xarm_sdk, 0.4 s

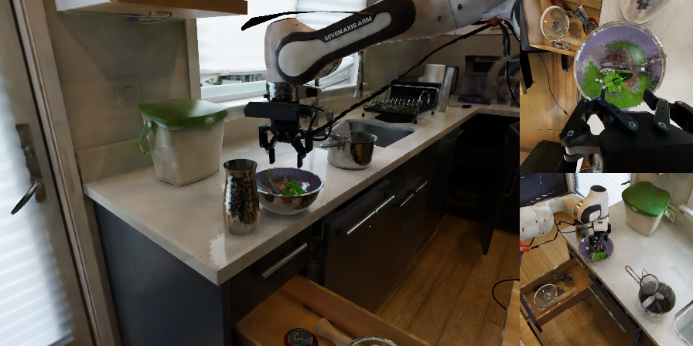R 675 11 113, -3 -6 -100, 98 20 -4, 78. Camera 185 669 403, 62 -70 -36, -75 -66 0
arm.set_servo_cartesian([675.0, 11.2, 112.8, -177.7, 3.1, 101.9])
arm.set_gripper_position(749)

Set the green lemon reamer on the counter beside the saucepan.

arm.set_servo_cartesian([664.8, -2.9, 74.1, -177.7, 3.1, 101.9])
arm.set_gripper_position(753)
